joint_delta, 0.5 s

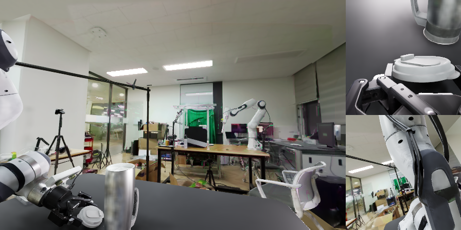R joints 64 62 -20 -104 -42 119 -27, 469 174 32, 34 -85 -41, -93 -37 -1, 85. Camera 95 -324 366, 91 40 9, 40 -92 1

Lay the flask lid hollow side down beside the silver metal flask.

R491516519529524501496503
